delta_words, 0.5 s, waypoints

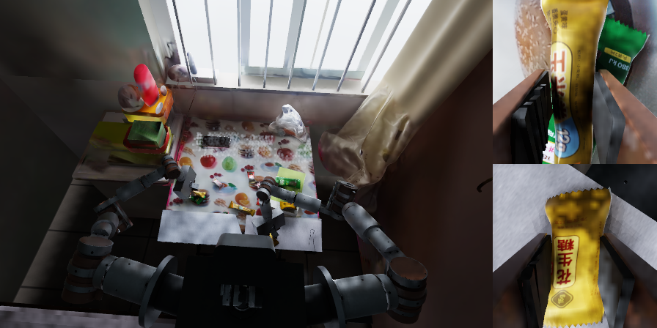R 138 1228 357, 20 91 -36, -87 0 -49, 24. L -262 1214 588, 25 97 -5, -19 0 -98, 22. Camera 1249, 1 85 53, 100 -1 0

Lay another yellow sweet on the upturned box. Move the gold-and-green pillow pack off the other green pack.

R up 34 near 2 tipaway 0 close 1 L up 32 near 2 tipaway 0 close 2
